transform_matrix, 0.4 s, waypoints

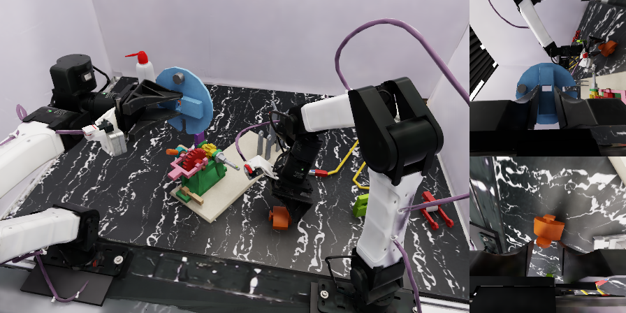R 193 -137 33, -33 27 -90, 94 22 -28, 53. L 187 120 312, 3 -100 -2, -14 1 -99, 32. Camera -351 -97 716, 71 13 -69, 18 -98 0
right matrix: -0.119 0.935 -0.333 0.193 0.937 0.217 0.273 -0.137 0.328 -0.279 -0.902 0.033; gripper: 0.053
left matrix: -0.989 -0.143 0.031 0.187 -0.033 0.011 -0.999 0.120 0.143 -0.990 -0.015 0.312; gripper: 0.032

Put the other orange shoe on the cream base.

right matrix: -0.109 0.935 -0.338 0.192 0.942 0.206 0.264 -0.139 0.317 -0.289 -0.903 0.036; gripper: 0.054
left matrix: -0.989 -0.142 0.031 0.187 -0.032 0.009 -0.999 0.120 0.142 -0.990 -0.014 0.312; gripper: 0.000
